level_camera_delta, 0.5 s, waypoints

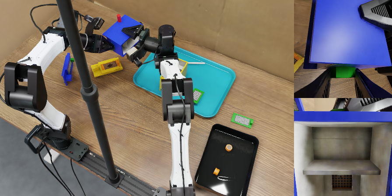R -90 824 854, -90 2 43, -5 -100 -6, 70. L -155 824 804, 77 55 32, 62 -52 -58, 31. Camera 1067, -1 83 56, 100 1 0

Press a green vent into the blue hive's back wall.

R477501482501488500458 L499501495501500500522
